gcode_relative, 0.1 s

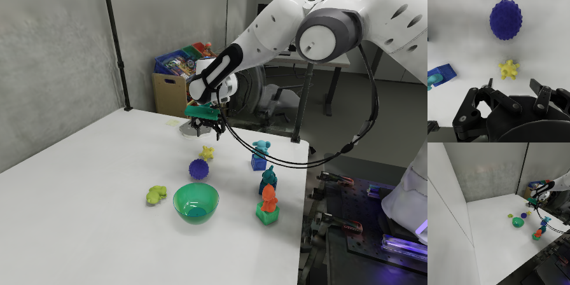R 679 -241 110, 0 0 -100, 100 -1 0, 88. Camera 355 572 641, 29 -79 -53, -94 -35 0

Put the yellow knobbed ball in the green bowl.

G91 G1 X1.8 Y-0.2 Z-12.9
